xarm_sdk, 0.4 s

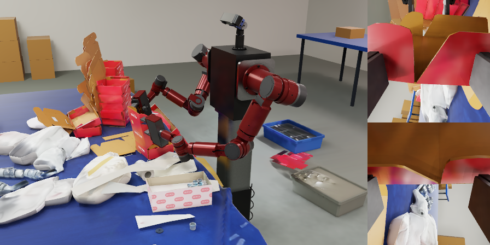R 482 -270 205, 65 73 -22, 25 6 97, 66. L 464 -89 201, 30 -95 -3, -25 -5 -97, 65. Camera 903 1675 877, -32 -88 -34, -94 34 0
right.set_servo_cartesian([482.4, -270.5, 205.3, 102.7, -8.3, 136.2])
right.set_gripper_position(719)
left.set_servo_cartesian([463.6, -88.8, 201.3, -91.6, -14.9, -162.2])
left.set_gripper_position(709)

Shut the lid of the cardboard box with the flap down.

right.set_servo_cartesian([466.7, -301.3, 206.8, 102.7, -8.3, 136.1])
right.set_gripper_position(721)
left.set_servo_cartesian([461.0, -63.5, 212.6, -92.5, -16.8, -162.9])
left.set_gripper_position(628)
